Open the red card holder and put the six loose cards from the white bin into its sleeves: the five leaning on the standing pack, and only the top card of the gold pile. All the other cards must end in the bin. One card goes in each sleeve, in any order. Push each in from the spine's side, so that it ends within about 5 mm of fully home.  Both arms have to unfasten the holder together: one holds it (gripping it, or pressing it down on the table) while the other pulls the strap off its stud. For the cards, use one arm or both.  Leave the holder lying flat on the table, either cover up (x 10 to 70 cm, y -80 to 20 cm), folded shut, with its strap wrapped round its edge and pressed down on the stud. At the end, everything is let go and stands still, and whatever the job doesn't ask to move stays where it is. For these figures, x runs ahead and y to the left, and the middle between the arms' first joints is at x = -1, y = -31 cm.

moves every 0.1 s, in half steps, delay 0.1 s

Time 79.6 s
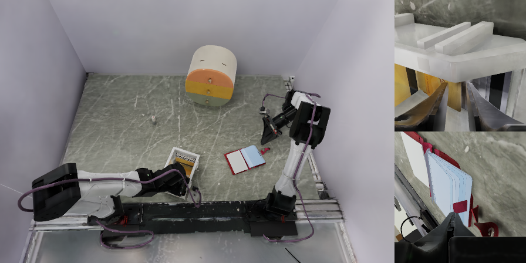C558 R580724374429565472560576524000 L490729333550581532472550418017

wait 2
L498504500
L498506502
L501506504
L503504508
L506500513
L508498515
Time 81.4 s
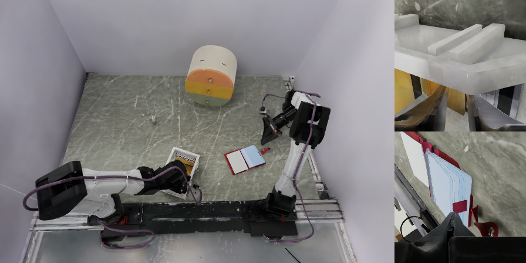C558 R580724374429565472560576524000 L491730335550581532472550418017

hold
hold
hold
L502498502
L501498504
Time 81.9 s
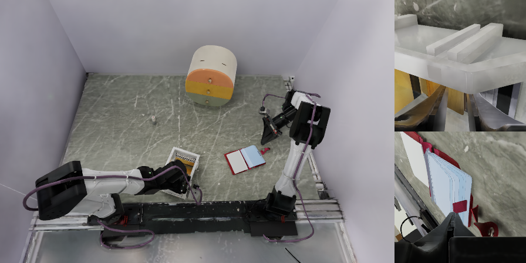C558 R580724374429565472560576524000 L491730335549581531471549418017

L503492508
L503486510
L504480513
L506476513
L506474513
L506472513
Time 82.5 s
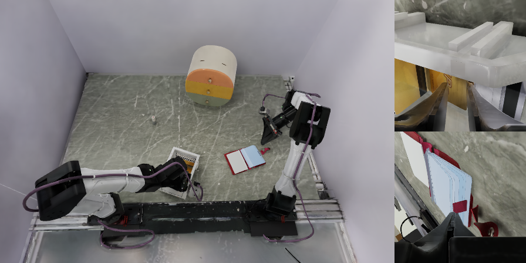C558 R580724374429565472560576524000 L491728337549582531472548417017

L505478511
L503484507
L501490504
L502490502
L503488505
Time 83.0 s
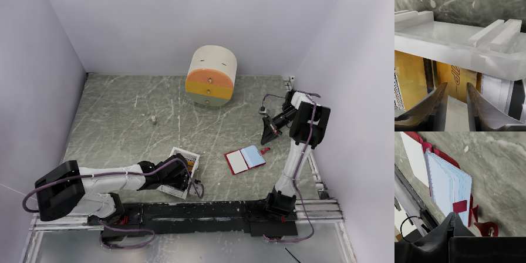C558 R580724374429565472560576524000 L491726337548582530471547417017

L505488505505502497500
L505488505505502497500
L505490505
L504492503
L504494503
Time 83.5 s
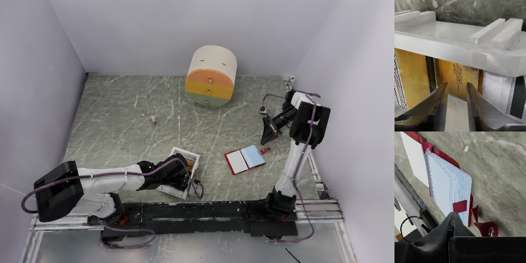C558 R580724374429565472560576524000 L491725338549582531471549418017

L504496503
hold
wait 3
L507506505501500496500
L511510508499502494500
L515514510497504492500
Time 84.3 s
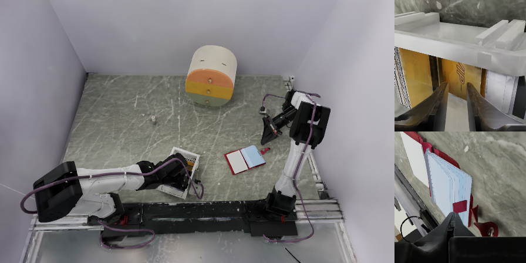C558 R580724374429565472560576524000 L492724339551580532472550418017

L511518506497504493500
L506526499496506497500
L505530495496506499500
L497536492496504501500
L491542491495502503500
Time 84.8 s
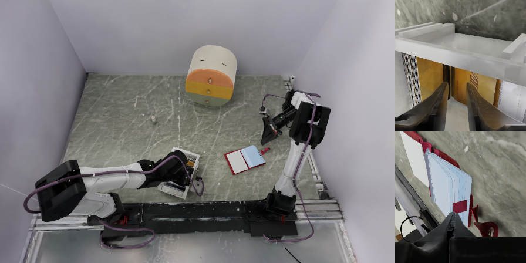C558 R580724374429565472560576524000 L496724341555577532473552419017

L488540488495502505500
L488536488493502505500
L488530488493502505500
L488530488493502505500
L488530488495502505500
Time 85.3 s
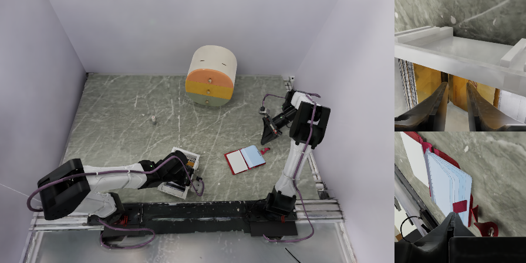C558 R580724374429565472560576524000 L496725341556577531473552419017

L488530488495502505500
L487526490495500505500
L491516493
L498506498
hold
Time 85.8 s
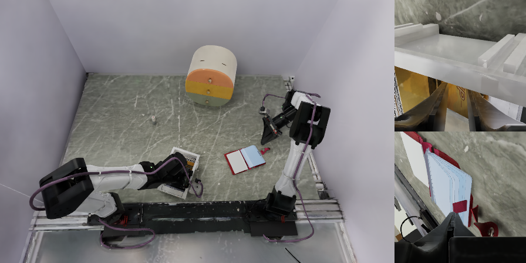C558 R580724374429565472560576524000 L494729340554579530472550418017

hold
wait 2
L497502493
L495500489
L494500485
L490500482
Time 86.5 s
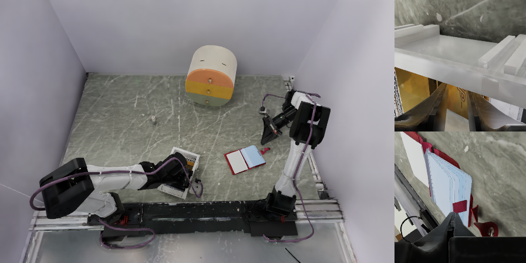C558 R580724374429565472560576524000 L494729340554579530472550418017

L489500480
L487498478
L487494480
L486488484
L485488480497496504496
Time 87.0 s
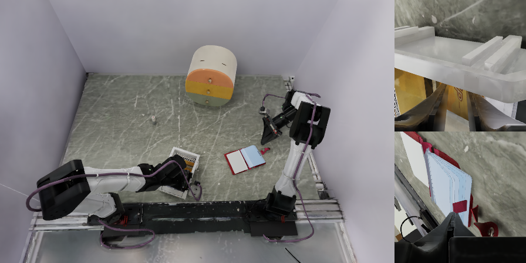C558 R580724374429565472560576524000 L494728337555578529471550418017

L485490478
L485492478
L484494484
L484496486501494504500
L486496486501494504500
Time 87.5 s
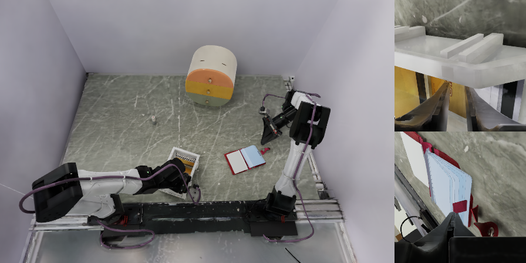C558 R580724374429565472560576524000 L493728334555579528471549418014

L484496482
L482494483
L483494490
L489494494
L490496499
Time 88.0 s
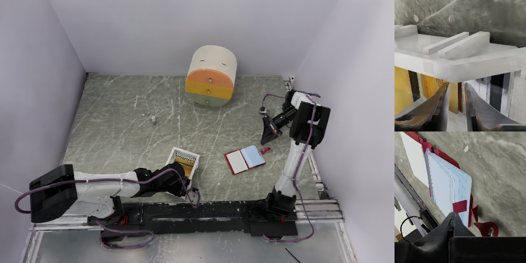C558 R580724374429565472560576524000 L492727331555579528471549418014

L490496499
L490496499
L490496499
L492496499
L494496499
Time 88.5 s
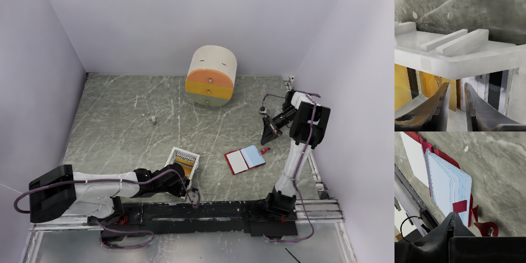C558 R580724374429565472560576524000 L491727331554579529471549418014

L498498502
hold
hold
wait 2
L501502506489500505500
L498506514480498511500
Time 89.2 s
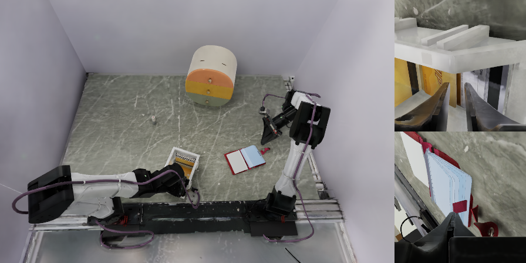C558 R580724374429565472560576524000 L490727331553580530472549418014

L502508516473498516500
L507504519474500514500
L511500508478504509500
L508504501485506506500
L506508499492508503500
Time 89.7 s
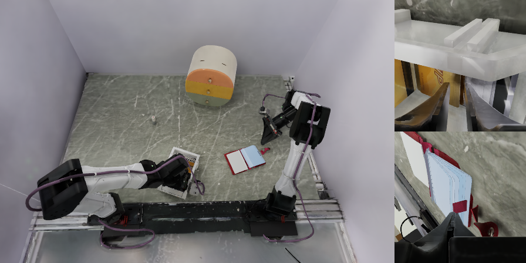C558 R580724374429565472560576524000 L489729333544587521472536411014

L510508501496508499500
L511510506498506498500
L513506506498506498500
L513504506498506498500
L510504503498506498500
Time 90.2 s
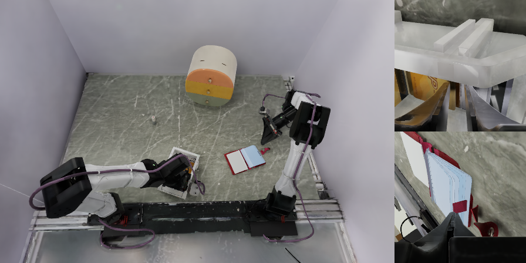C558 R580724374429565472560576524000 L489731333543588520471534411014

L510504503498506498500
L510504503498504498500
L510504503498504498500
L508504503
L506504499
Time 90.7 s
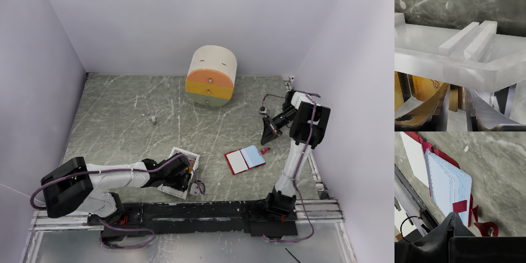C558 R580724374429565472560576524000 L490731334545587520471535411014

L503502496
L501502496
L499502494
L499502494
L499502496
L499502496
L499502494
L499502496
L499502496
L499502496498502500495
L499502496498502502495
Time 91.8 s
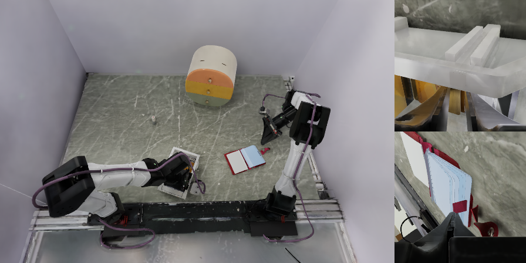C558 R580724374429565472560576524000 L491731334545587519470535411013

L497502495
L497502495
L497502495
L497502495
L497502495
L496502497
L496502497
L496502497
L496502497
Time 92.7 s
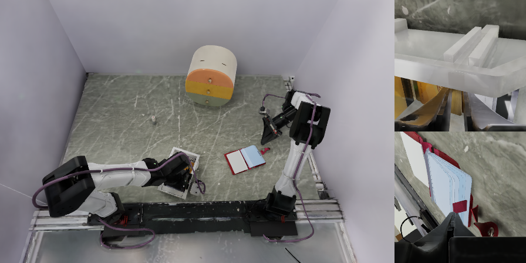C558 R580724374429565472560576524000 L491731334545587518469535412009

L498500500
L498498502
L498492502
L497484504
L499478506
L500472512
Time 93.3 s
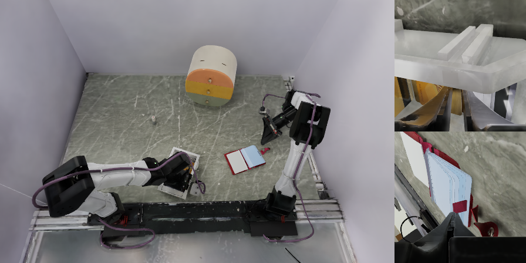C558 R580724374429565472560576524000 L490731332544589515467531411009

L503466519507496497495
L510460528509494493495
L514458532514494490495
L519458537516494488500
L521460537518494488500
